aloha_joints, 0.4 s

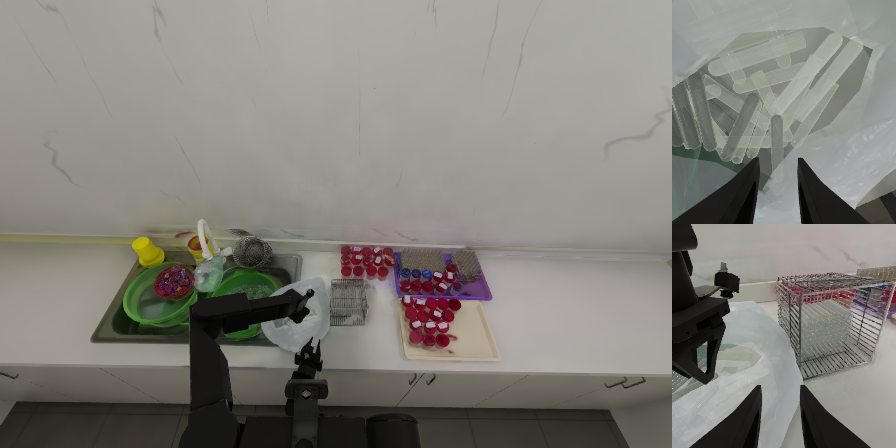R joints 0 -7 57 -96 30 -68 36, 352 0 126, 96 -25 -14, -25 -97 -3, 26. L joints 77 -23 -104 86 89 27 -68, 465 84 72, 0 -1 -100, -61 -79 1, 26. Camera -71 -41 1234, 69 -2 -73, 0 -100 3
[1.337, -0.408, -1.812, 1.500, 1.562, 0.467, -1.180, 0.26, 0.006, -0.125, 0.990, -1.678, 0.526, -1.188, 0.631, 0.26]

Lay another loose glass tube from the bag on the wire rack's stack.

[1.334, -0.409, -1.817, 1.493, 1.559, 0.467, -1.179, 0.28, 0.002, -0.115, 0.982, -1.658, 0.522, -1.185, 0.630, 0.27]
